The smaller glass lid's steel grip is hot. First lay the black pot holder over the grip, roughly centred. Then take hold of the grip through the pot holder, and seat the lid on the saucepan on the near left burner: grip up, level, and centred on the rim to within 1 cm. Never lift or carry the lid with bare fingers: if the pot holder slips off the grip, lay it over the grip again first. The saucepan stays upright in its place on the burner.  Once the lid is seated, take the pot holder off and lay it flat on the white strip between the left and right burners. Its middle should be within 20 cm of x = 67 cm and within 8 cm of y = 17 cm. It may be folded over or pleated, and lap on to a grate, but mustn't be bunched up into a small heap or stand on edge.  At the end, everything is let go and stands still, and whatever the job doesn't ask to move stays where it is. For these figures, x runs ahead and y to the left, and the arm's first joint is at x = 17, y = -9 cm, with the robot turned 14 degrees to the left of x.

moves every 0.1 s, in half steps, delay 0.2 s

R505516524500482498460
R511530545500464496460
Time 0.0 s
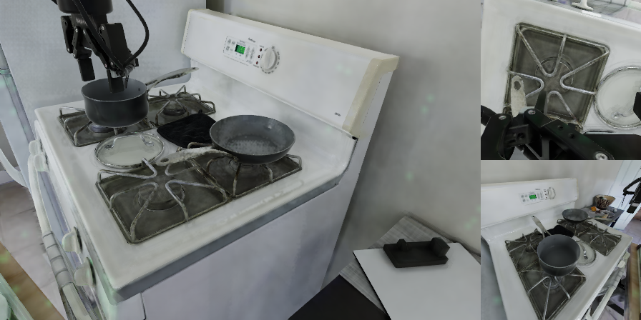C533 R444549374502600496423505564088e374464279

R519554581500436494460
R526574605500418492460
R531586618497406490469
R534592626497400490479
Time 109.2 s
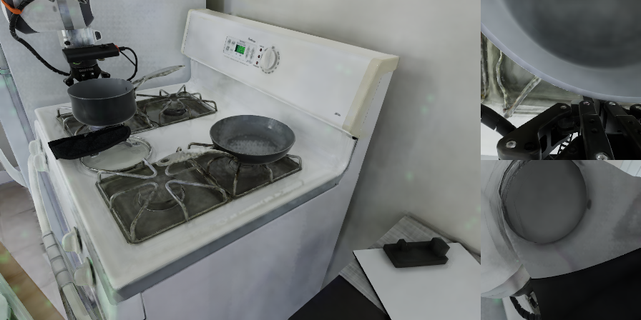C533 R391597470507600498424504436007e422484366

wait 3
R504508496
R506516492
R509524485498500498493
R511530481496502498493
R515534475
R518538469494504498493
R518538469494504498493
R520538465494504496493
R524538461494506496493
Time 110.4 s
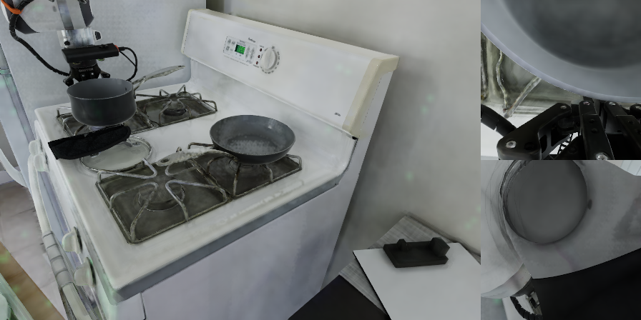C533 R391597470507600498423504436007e422484366

R525538456492506496493
R527538452492508496493
R529538448490508497493
R533538444488510497493
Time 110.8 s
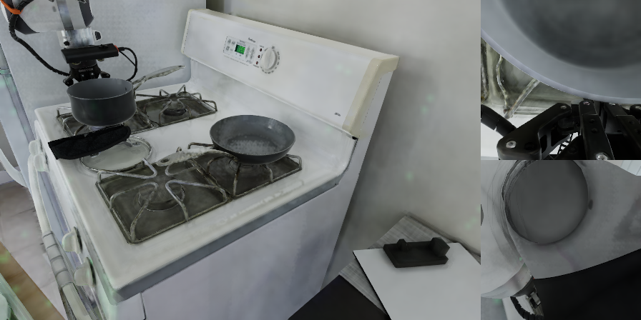C533 R391597470507600499422504437007e422484366

R533538444488508497493
R531538446488508497493
R531538446488508497493
R531538446488506497493
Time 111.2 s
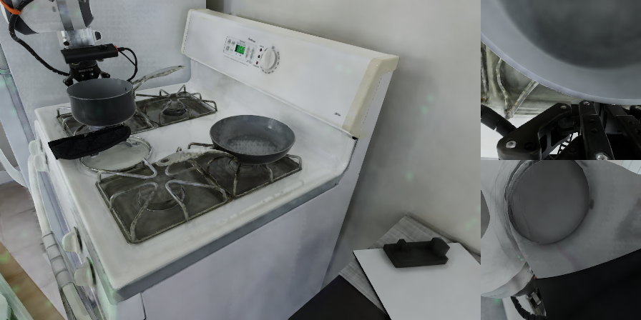C533 R391597469507600499422505438007e422484366

R531538446488506497493
R531538446488506497493
R531538446488506497493
R531538446488506497493
R533538446488508497493
R535536444488510495493
R537536442488510495493
R537536442486512495493
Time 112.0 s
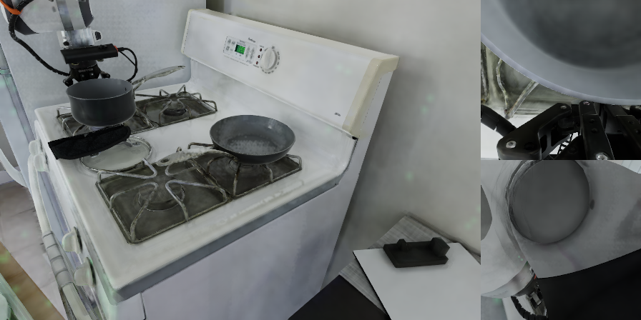C533 R391597469507600499421505439007e422483366

R538536440486512495493
R540536437486512495493
R540536437486512495493
R540536439486510495493
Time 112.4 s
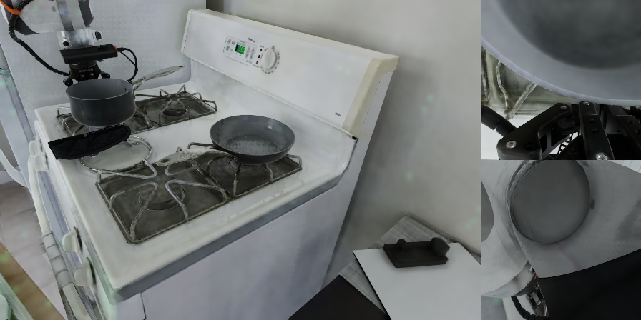C533 R391597469507600499420505440007e422483365

R540536437486510495493
R540536437486510495493
R540536439486510495493
R540536437486510495493
R540536437486510495493
R540536437486510495493
R533532448488506497493
R528528458490504497493
R522526469492502496493
R515522477494500498493
R509520487496498498493
R506518494498496500493
R504516498
R502508498
R502498498
R502496498500496500514
R502494498500496500505
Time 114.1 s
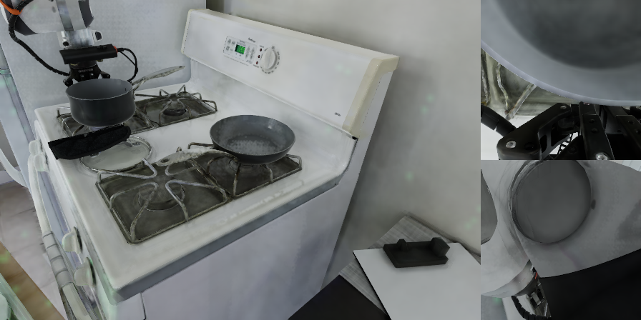C533 R391597469507600499420505440007e422483365

R500492500500496500523
R498490504500496500514
R498490504500496500516
R498490504500496500506
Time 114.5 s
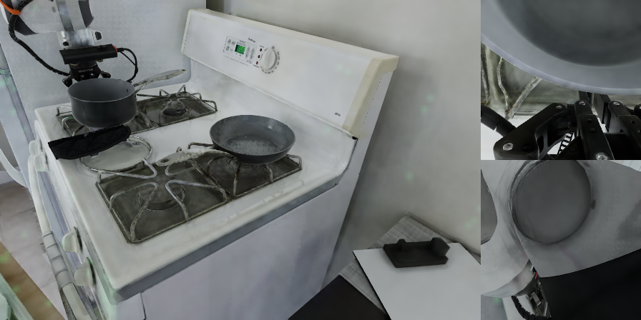C533 R391597469507600499420505440024e422483365

R498490504
R498490504
R498490502
R500492500
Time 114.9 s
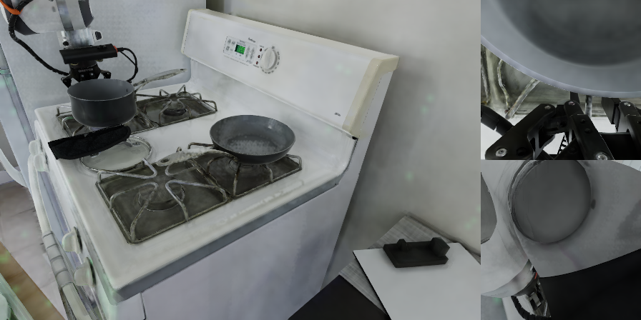C533 R391597470507600500420505440031e422483365

R500494498
R500496496
R500498494
R500498494
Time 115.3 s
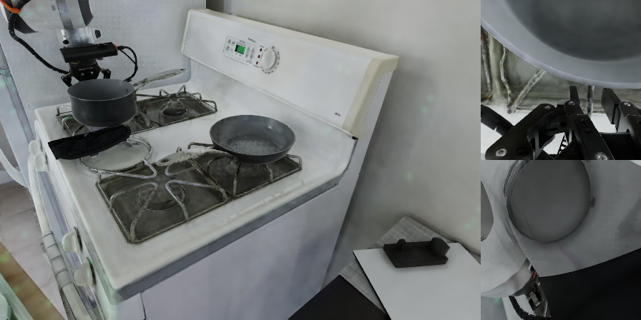C533 R391596470507600500421506439031e422483365

R500498494
R500500496
hold
hold
